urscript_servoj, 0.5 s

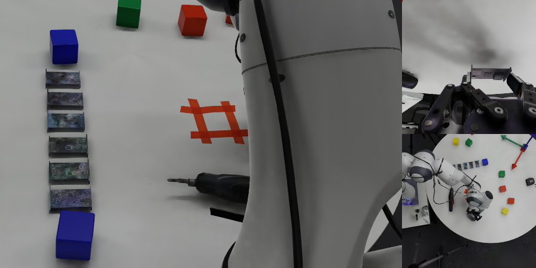R joints 8 50 -34 -95 -2 121 120, 525 -312 38, -43 -33 -84, 65 -76 -3, 63. Camera -121 205 701, 65 -27 -71, -19 -96 20
servoj([0.1342, 0.8753, -0.5930, -1.6581, -0.0390, 2.1153, 2.0978])
rq_move(64)

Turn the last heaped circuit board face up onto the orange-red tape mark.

servoj([-0.0490, 0.6525, -0.3803, -1.7754, 0.1601, 2.0955, 1.5032])
rq_move(185)
